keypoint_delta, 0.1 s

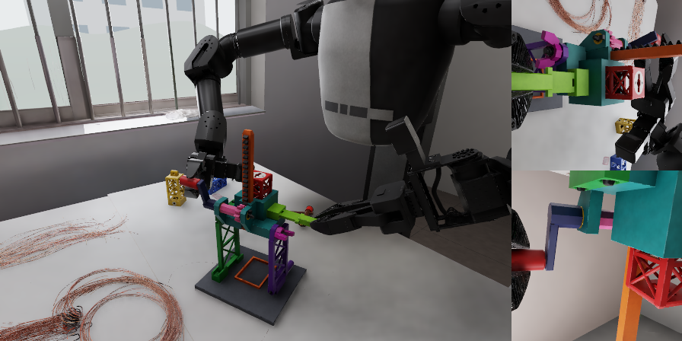R -128 243 533, 1 -22 -98, 14 -97 22, 21. L 119 300 485, -76 48 44, 50 1 87, 18. Camera 479, 0 38 93, 100 -1 0

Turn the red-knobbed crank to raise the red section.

R502501499504486503499514497 L500500500493500486509500513
